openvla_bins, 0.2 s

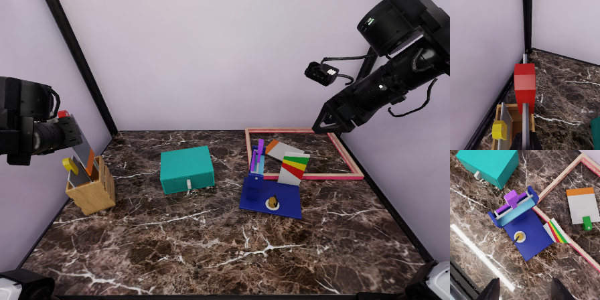R 213 -58 418, -36 38 85, 73 -45 52, 45. L -410 -42 501, -35 -13 93, 91 -28 31, 5. Camera 581, -1 -76 -65

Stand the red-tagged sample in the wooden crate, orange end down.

128 128 128 128 128 128 128 128 128 128 128 128 128 0
